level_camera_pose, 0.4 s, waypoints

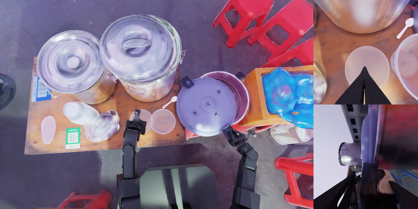R 400 1044 97, -60 1 80, 2 100 0, 57. L -107 1016 150, 11 82 56, 98 0 -19, 0. Camera 1068, -1 97 23, 100 1 0
R600761274440501580502600500057 L473754288511582556598500481000

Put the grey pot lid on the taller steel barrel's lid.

R598761275439500580500600499058
